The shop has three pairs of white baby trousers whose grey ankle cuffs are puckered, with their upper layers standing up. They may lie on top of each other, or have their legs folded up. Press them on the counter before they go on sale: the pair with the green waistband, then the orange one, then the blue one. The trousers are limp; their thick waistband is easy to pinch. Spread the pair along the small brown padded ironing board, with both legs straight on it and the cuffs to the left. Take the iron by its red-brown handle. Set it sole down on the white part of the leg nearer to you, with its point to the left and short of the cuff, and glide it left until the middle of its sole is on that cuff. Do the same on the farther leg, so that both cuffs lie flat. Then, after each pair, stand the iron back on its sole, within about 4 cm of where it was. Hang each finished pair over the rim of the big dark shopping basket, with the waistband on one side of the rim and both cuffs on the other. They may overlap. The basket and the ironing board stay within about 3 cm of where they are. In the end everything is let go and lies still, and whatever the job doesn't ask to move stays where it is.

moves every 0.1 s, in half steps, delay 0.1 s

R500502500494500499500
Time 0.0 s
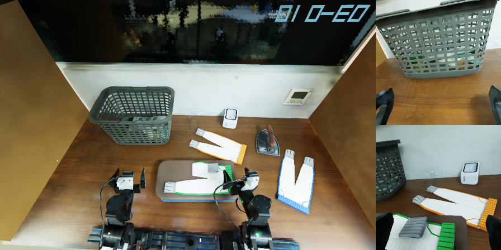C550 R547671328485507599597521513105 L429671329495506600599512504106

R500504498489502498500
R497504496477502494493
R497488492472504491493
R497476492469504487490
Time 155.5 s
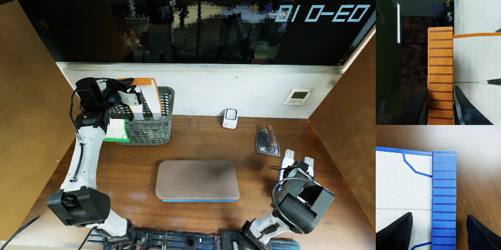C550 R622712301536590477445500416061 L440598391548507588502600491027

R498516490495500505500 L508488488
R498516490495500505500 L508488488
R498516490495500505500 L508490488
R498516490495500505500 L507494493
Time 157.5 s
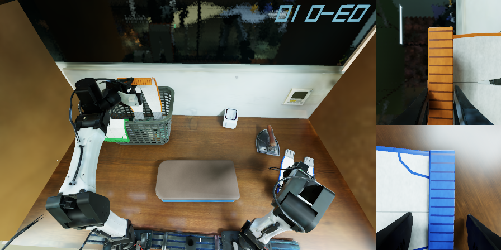C550 R622713300535591476445499416061 L441596389548505587501600493027

R497506496
R497506496
R497506496
R497506496
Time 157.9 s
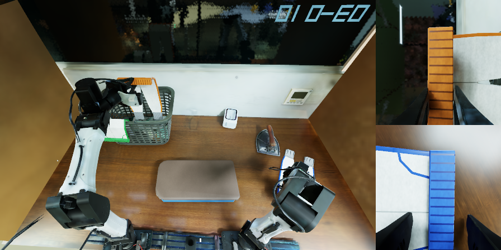C550 R622713300535591476445499416061 L441596389548505587501600493027

R497506496
R497506496
R497506496
R497506496
R497506496
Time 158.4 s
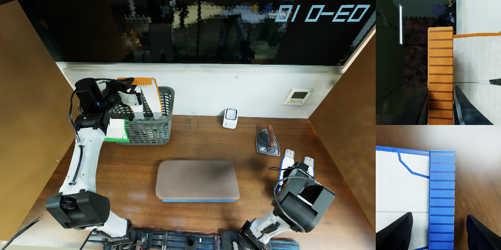C550 R622713300535591476445499416061 L441596389548505587501600493027

R497506496
R497506496498500502460 L500510498
R497506496498500502460 L499518492
R495496493497500505461 L498536478
R494484499499500504473 L499538462
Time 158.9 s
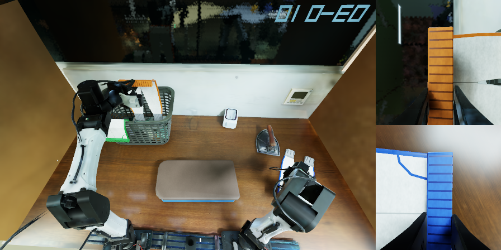C550 R623713300536590476445499416027 L441601390548506587501600492027

R497456505506498499474 L497534450
R505428515513498494474 L495532448
R512420522519498491490 L495524460
R527400536527498481490 L494526466
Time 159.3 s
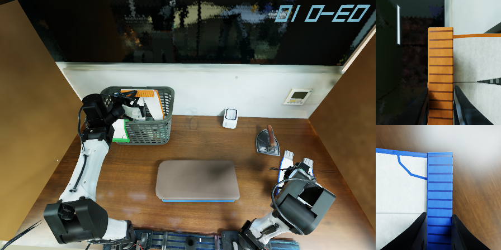C550 R620710298532591474446495416027 L442611383548506587501600492027

R532388543532496476490 L492526467
R532380545536496475490 L492530463
R530376546536496475490 L493526461
R528376542536496475490 L493526459
